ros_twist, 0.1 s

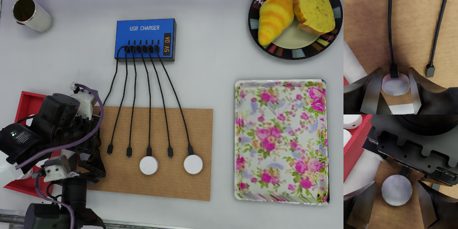R 262 167 36, 91 22 -36, 24 -97 1, 65. L 302 155 25, 19 -4 -98, -21 -98 0, 40. Camera 300 -206 705, 11 19 -98, 2 -98 -19

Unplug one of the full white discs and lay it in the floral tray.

right_twist: {linear: {x: 0.001, y: 0.002, z: 0.005}, angular: {x: -0.02, y: 0.00, z: -0.05}}
right_gripper: {position: 0.065}
left_twist: {linear: {x: 0.001, y: 0.001, z: 0.005}, angular: {x: 0.04, y: 0.00, z: 0.00}}
left_gripper: {position: 0.040}
